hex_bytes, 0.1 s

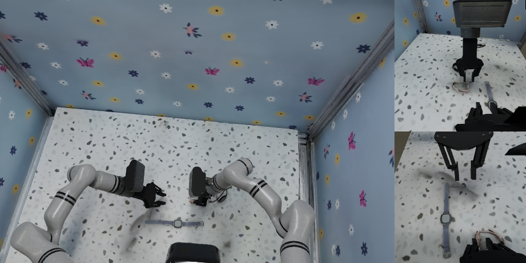R 22 1240 304, -38 93 -4, 5 6 100, 22. L -105 1170 284, 69 72 -5, -2 -5 -100, 24. Camera 1305, 2 90 43, 100 -2 0

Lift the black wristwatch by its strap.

8127F27C2800800800A41800800800800800800A18
